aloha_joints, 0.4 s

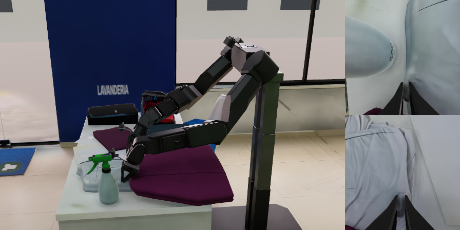R joints -49 -8 54 -42 -82 -31 26, 605 111 56, 52 45 -73, -7 -82 -56, 10. L joints 46 -22 -7 40 19 -16 -60, 621 392 62, 43 -1 -90, -5 -100 -1, 9. Camera 552 1788 853, -9 -94 -34, -100 10 0
[0.796, -0.386, -0.127, 0.689, 0.326, -0.273, -1.049, 0.09, -0.861, -0.138, 0.941, -0.733, -1.434, -0.540, 0.446, 0.10]

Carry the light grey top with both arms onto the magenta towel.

[0.723, -0.395, -0.081, 0.838, 0.338, -0.259, -0.897, 0.00, -0.842, -0.108, 0.974, -0.843, -1.360, -0.503, 0.295, 0.00]
